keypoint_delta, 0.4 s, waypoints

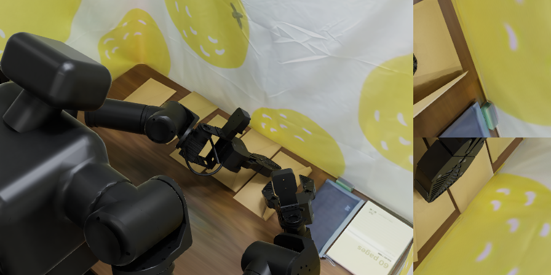R 201 1006 718, 3 49 87, 97 -23 10, 71. L 181 1035 782, 80 60 9, 25 -18 -95, 0. Camera 1056, 0 76 66, 100 0 0

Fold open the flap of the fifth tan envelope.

R525495476506502501498503498 L496509498497506500496505500
